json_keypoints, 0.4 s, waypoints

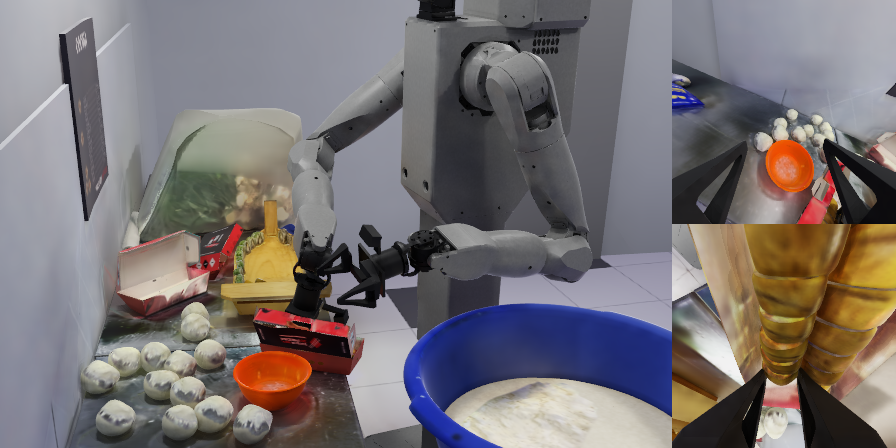R 495 134 40, 20 -12 -97, 55 84 1, 35. L 492 372 278, 98 6 -19, 11 -96 27, 89. Camera 972 1695 919, -32 -88 -34, -94 35 0
{"right": {"points": [471.2, 147.7, 156.8, 480.0, 110.6, 39.7, 510.3, 157.0, 40.3]}, "left": {"points": [374.4, 364.7, 300.4, 497.9, 319.2, 292.7, 486.1, 423.8, 262.7]}}

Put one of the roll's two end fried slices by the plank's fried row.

{"right": {"points": [484.1, 145.4, 165.4, 493.4, 109.1, 48.3, 522.7, 154.0, 48.9]}, "left": {"points": [374.3, 364.5, 300.3, 497.9, 319.1, 292.5, 486.0, 423.6, 262.6]}}
